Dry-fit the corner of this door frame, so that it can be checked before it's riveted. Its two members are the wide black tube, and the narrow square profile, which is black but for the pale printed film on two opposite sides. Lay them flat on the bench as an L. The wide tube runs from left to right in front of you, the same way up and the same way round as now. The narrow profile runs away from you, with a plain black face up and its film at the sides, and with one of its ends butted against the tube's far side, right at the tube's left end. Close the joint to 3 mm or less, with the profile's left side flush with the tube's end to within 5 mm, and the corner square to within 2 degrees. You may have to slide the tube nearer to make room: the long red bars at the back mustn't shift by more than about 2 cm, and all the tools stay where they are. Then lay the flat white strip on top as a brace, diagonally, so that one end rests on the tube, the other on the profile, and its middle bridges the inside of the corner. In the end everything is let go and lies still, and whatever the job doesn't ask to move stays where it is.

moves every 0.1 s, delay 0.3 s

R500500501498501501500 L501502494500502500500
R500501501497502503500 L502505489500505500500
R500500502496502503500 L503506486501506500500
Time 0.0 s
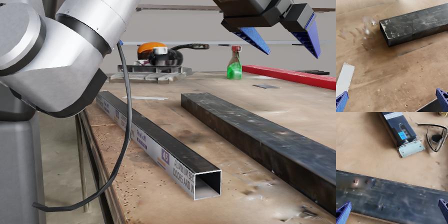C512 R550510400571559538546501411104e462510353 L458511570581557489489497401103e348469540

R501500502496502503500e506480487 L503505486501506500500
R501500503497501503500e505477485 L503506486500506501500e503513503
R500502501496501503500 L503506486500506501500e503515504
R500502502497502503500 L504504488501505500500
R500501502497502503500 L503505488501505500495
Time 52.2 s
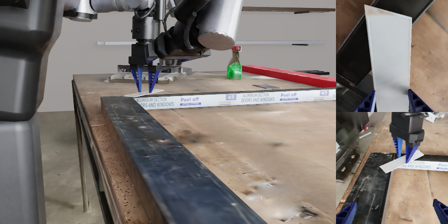C512 R496518481463529588592501539091e495460368 L480549540501600500585499447039e425474573

L500503500500500500517
L500501500500500500517
L500501501500500499514
hold
hold
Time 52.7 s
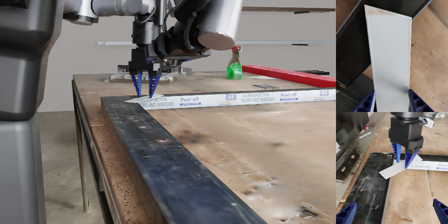C512 R496518481463529588592501539091e495460368 L480552538500600500586500449047e427477573

hold
hold
L501494500
L500488500
L500484500
L501489500
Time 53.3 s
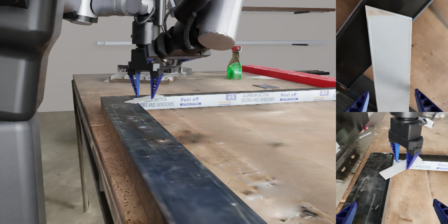C512 R496518481463529588592501539091e495460368 L480552538500600500586499449055e426476573

L501489499501500499500
L499487498502499499500e501487501
L499485498503500498500e501485501
L499485498503501498500
L499486498503500499500
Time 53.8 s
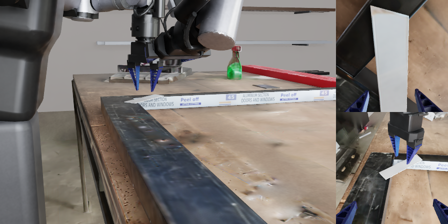C512 R496518481463529588592501539091e495460368 L480546538501600501586499450055e426473573

L500488499503500499500
L500488498503500498500
L499486497503500498500
L499485497503501498500e500485500
L499485498503501497500e500484500
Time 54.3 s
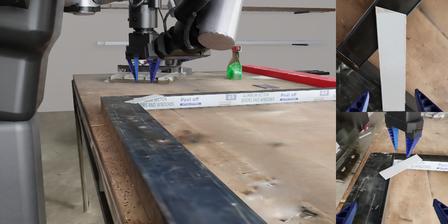C512 R496518481463529588592501539091e495460368 L480539538504600507586500450055e427468573

L499487499503500498500
L498489498503500499500
L500489498503500498500
L500490497e501488499
L499491498502501499500e500487499
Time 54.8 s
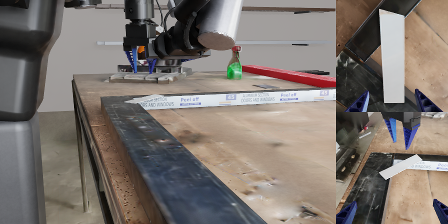C512 R496518481463529588592501539091e495460368 L479532537507599512586500450055e427463573

L499492500502500499500
L499494499502500499500
L499494499
L500494498501500499500
L500494498501500499500e499490499
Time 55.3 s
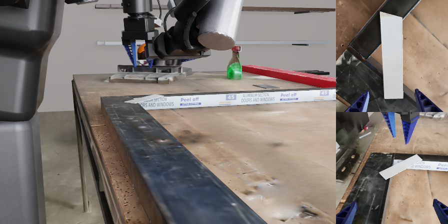C512 R496518481463529588592501539091e495460368 L479527537510598516586500450055e428459572

L499495498e499489499
L499496500501500499500
L499497499
L500497499501500499500
L500496500
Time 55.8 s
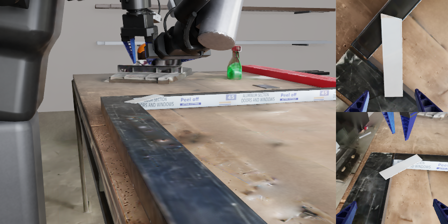C512 R496518481463529588592501539091e495460368 L479525536511598518586500449055e428456572

L500496499
L499496499501500500500e500491498
L499496499e500490498
L500497500501500499500
L500497499
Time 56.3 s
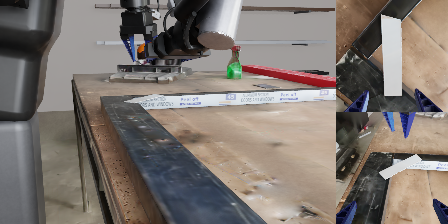C512 R496517481463529588592501539091e495460368 L479523536512597520586499450055e428455572

L500497499501500499500
L499497499
L500497499
L500498500
Le500494499
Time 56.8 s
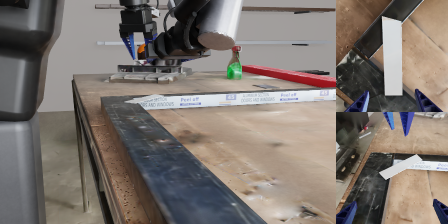C512 R496517481463529588592501539091e495460368 L479521536513597521586499450055e428453571

Le500494499
hold
hold
hold
hold
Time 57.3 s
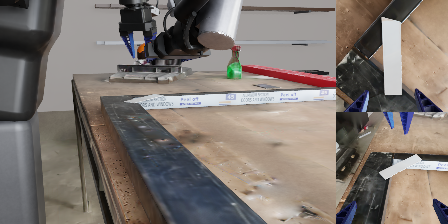C512 R496517481463529588592501539091e495460368 L479521536514597522586499450055e428451571

hold
hold
hold
hold
L498504504500497500500
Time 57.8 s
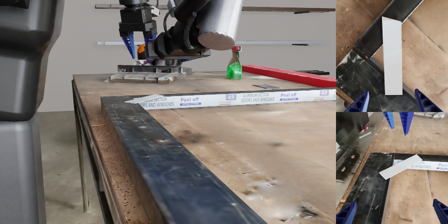C512 R496517481463529588592501539091e495460368 L478521536513597521586499450055e428451571

L495508507498493500500
L494511509497491501500
L494511510498491501500
L496507506499495501500
L496506506498495501496
L495509508497493500500
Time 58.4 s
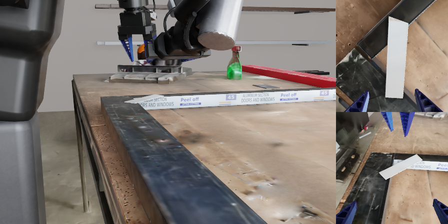C512 R496517481463529588592501539091e495460368 L477524539511597520591498458055e424451572

L493511511498491501500
L493511510498491501500
L496507506498495500500
L496507507499495500500
L495509509498492501500
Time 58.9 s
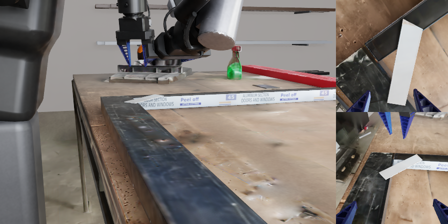C512 R496517481463529588592501539091e495460368 L475528542508598517595497470052e420451573

L494510510497491501500
L494510510497491501500
L495507506499495501500
L495507506499495501494
L495509508498493500494
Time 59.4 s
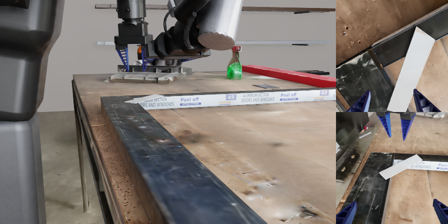C512 R496517481463529588592501539091e495460368 L473532546506599514598497482052e415450573

L494511510497491501500
L493511510497491501500
L495507506498494501500
L495506506498494501500
L495509508498493500500
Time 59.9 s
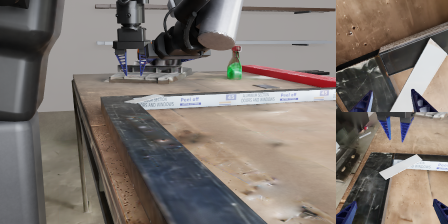C512 R496517481463529588592501539091e495460368 L471536550504599510600497495046e412449573

L493511510498491501500
L493511510497491501500
L496506506498495501500
L495507506499495501494
L495509507498493500494
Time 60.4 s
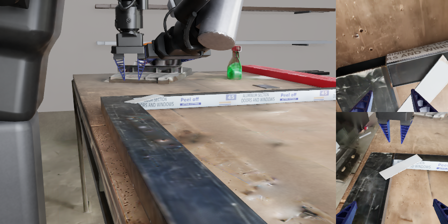C512 R496517481463529588592501539091e495460368 L469540554502600506600497508046e409448573

L493511509497491501500
L494511509497492501500
L495508507498494501500
L496510504500497501500
L498513502
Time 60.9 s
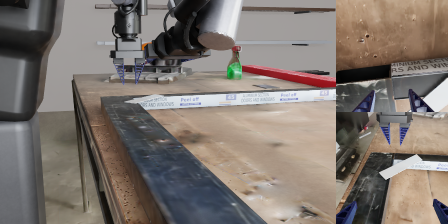C512 R496517481463529588592501539091e495460368 L467544558501600502598499520041e407448573

L498516500499499500500
L498515501
L497515502500499501500
L498516501
L499516501500498501500
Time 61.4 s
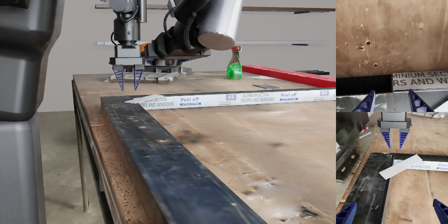C512 R496517481463529588592501539091e495460368 L466550559501600501597499524041e408449573

L498510500
L500504496
L501502493
L501502493
L502500495
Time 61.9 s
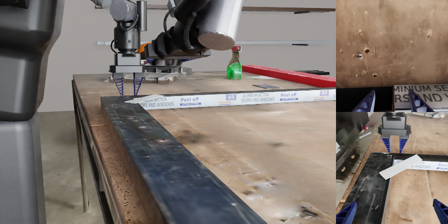C512 R496517481463529588592501539091e495460368 L465556560500600501596500527041e410452574

L501500496
L501500496
L501500497
L501500498
L500490502
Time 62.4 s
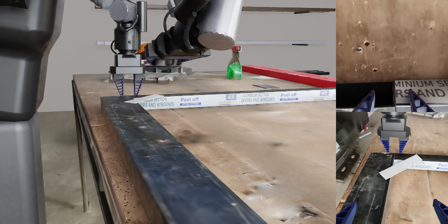C512 R496517481463529588592501539091e495460368 L466557557500600501596500527041e411453574

L499481506
L503465501502501500500
L506454493503502500500
L513452482506504500500
L515455477509504501500
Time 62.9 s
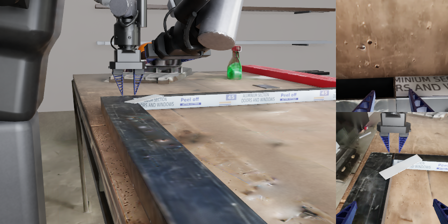C512 R496517481463529588592501539091e495460368 L465551558499600501596501527041e410451574

L518455473509506501500
L518455475509505501500e540518500
L512474484505503500500e526514500
L505494495
hold
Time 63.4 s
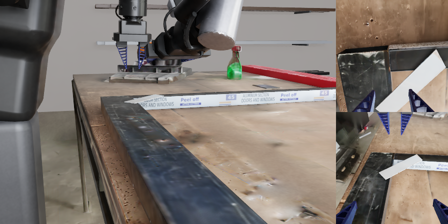C512 R496517481463529588592501539091e495460368 L471527548496599515598501521041e416450573

hold
hold
hold
hold
hold
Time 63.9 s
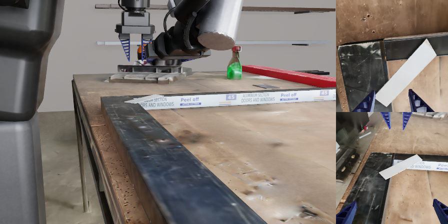C512 R496517481463529588592501539091e495460368 L473523546497598517598500520041e422453573

hold
hold
hold
hold
hold
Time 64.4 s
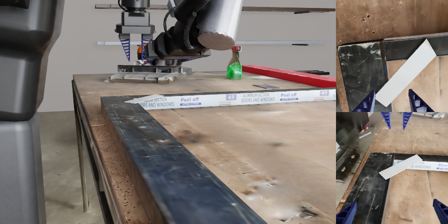C512 R496517481463529588592501539091e495460368 L473523546497598517598500520041e422453573

hold
hold
hold
hold
hold
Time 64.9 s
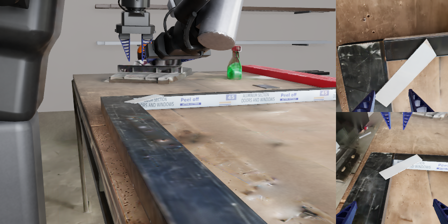C512 R496517481463529588592501539091e495460368 L473523546497598517598500520041e422453573

done
